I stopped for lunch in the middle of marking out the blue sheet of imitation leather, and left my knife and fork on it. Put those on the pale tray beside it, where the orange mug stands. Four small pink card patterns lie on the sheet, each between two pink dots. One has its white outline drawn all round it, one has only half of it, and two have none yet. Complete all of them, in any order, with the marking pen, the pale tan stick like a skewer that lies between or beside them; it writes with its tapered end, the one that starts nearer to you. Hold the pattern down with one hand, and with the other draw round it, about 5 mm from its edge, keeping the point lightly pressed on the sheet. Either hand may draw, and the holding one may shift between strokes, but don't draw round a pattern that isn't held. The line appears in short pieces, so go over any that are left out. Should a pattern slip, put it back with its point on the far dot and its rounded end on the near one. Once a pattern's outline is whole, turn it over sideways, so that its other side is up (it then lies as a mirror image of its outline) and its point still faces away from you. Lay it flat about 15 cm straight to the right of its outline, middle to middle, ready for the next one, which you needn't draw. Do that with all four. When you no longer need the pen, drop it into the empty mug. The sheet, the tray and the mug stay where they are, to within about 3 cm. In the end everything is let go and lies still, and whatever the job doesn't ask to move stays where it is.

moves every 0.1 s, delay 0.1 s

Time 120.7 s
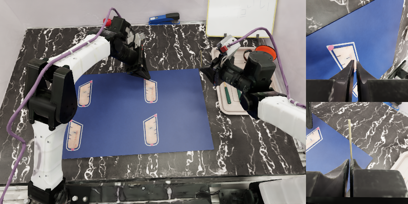C564 R546643355441527576579496562003 L496667358561578512579440486000

R539495516492522502498 L499487498506490518511
R533497513493520502498 L499485500506491515510
R538497514493521502498 L500485500507491516516
R540498515493521502498 L501486500508491516516
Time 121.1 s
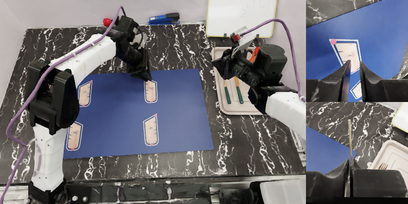C564 R556640359456531584589499546003 L495666357546587519589456488021

R538498515493520502498 L500489499507491515513
R543499516494521501498 L500490498507491516518
R543503516493522502498 L499489499508490517517
R539507514493520502498 L498488500508490515512
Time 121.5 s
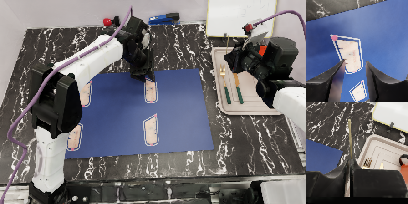C564 R568636363471534590595499530003 L496666355531591526595470491044

R543510516492522502498 L498489500508490516516
R544515517491522502498 L497491500509490517516
R540518516491520502498 L497490501508490516512
R544519516491522502498 L497497500509490517500
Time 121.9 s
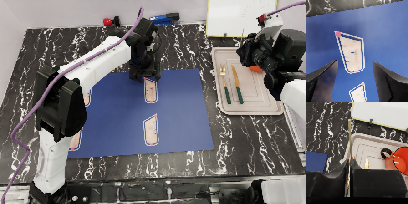C564 R578635367485537592599500516003 L496664354518593533598483494060

R545518516492523502498 L496504499508489519500
R541517515493521502498 L494509499507489518500
R544517516493522502498 L494509501504491513500
R545518515492523503498 L494512502502493509500
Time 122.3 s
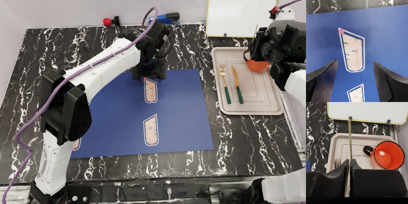C564 R589636371501541591600500499003 L497662353505591540600495498060

R540517514493521503498 L494514502500495507500
R538519512493519502498 L494514502500495506500
R533522509494516502498 L495513502500496505500
R530522509495514502498 L496512502500496504500
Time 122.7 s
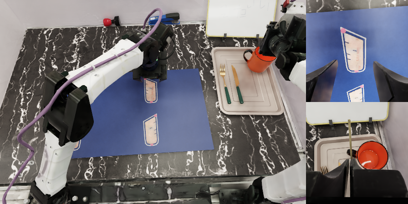C564 R601637375516545588598500482003 L496663354501591541600499500060

R524521508496512502498 L497511501499497504500
R521519507496510502498 L499507501499498502500
R517517507497509502498 L500502500
R516517507497508502498
